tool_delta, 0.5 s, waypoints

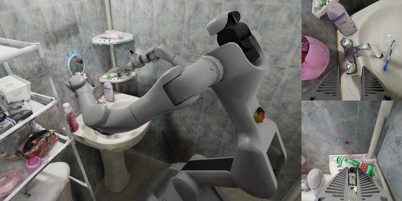R -243 586 1248, -77 52 36, 41 -4 91, 21. L -384 692 946, -8 83 55, 76 41 -50, 65. Base. Camera 775, 0 56 83, 100 0 0

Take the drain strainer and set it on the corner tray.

R497499501500500500494 L500499500500500500501 B500500500
